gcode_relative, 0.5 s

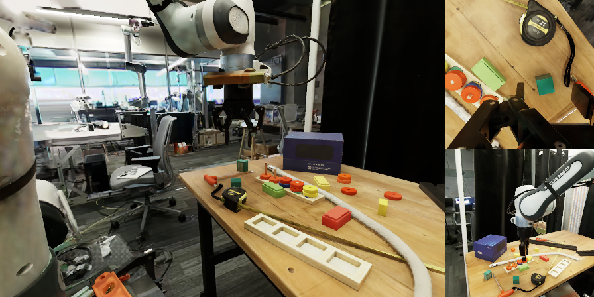R 472 104 149, -3 -1 -100, -54 84 0, 53. Camera 61 -307 261, 64 74 -21, 75 -66 -3

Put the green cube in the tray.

G91 G1 X12.4 Y23.4 Z-53.9 A0.0 B-1.0 C8.1 S53.6
